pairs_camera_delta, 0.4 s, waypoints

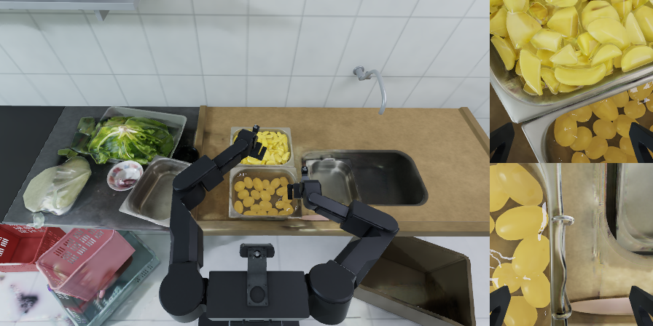R 260 143 1195, 0 28 96, 100 0 0, 100. L 23 -41 1217, 7 37 93, 93 32 -20, 100. Camera 1352, 1 -56 -83

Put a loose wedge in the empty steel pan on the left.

R: position x=+0 y=+0 z=+0 rotation rx=+0.0 ry=-0.1 rz=-0.1 grip=-1 | L: position x=+13 y=+4 z=+53 rotation rx=-2.8 ry=-3.0 rz=-2.3 grip=-1
